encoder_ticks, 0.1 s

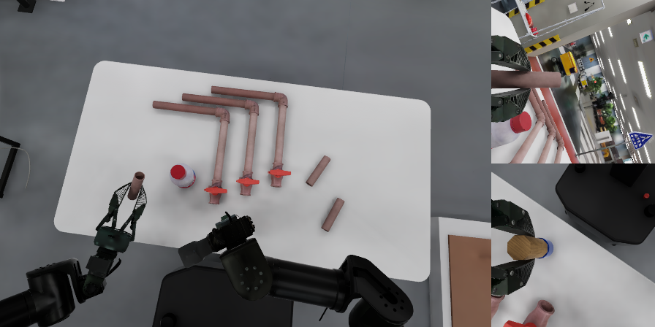R joints -56 -25 87 -115 38 53 91, 333 -9 69, -3 2 -100, 82 57 -1, 32. L joints -14 78 -72 -117 25 -25 54, 419 260 180, 98 -18 -6, -19 -92 -33, 25. Camera 358 -42 964, 20 3 -98, 14 -99 0
1412,1761,3035,742,2478,2647,3082,32,1888,2930,1233,714,2337,1763,2663,25

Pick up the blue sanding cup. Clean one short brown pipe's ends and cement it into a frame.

1390,1760,3058,742,2451,2657,3059,0,1890,2933,1233,711,2342,1759,2665,0
